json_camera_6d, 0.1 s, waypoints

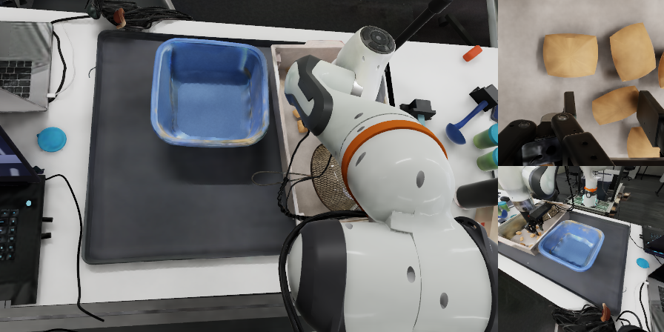R 183 -143 923, -17 26 95, -13 -96 24, 47. Camera 855, 16 -23 -96
{"arm": {"position": [0.183, -0.143, 0.923], "rotation": [-0.978, 0.084, -0.193, -0.129, -0.963, 0.238], "gripper": 0.047}}

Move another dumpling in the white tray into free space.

{"arm": {"position": [0.184, -0.148, 0.935], "rotation": [-0.982, 0.073, -0.175, -0.111, -0.969, 0.219], "gripper": 0.047}}
